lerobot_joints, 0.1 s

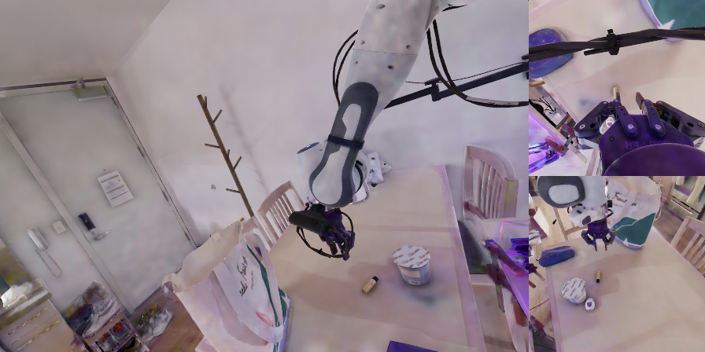R joints 15 11 -19 -138 9 151 108, 506 -32 162, 4 2 -100, 88 -47 2, 40. Camera 266 519 620, 56 -79 -24, -81 -46 -37
{"j1.pos": 15.5, "j2.pos": 11.1, "j3.pos": -18.8, "j4.pos": -138.0, "j5.pos": 9.2, "j6.pos": 150.6, "j7.pos": 107.6, "grip.pos": 45}

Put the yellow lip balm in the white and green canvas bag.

{"j1.pos": 12.5, "j2.pos": 15.8, "j3.pos": -17.8, "j4.pos": -143.4, "j5.pos": 12.4, "j6.pos": 158.5, "j7.pos": 101.5, "grip.pos": 45}
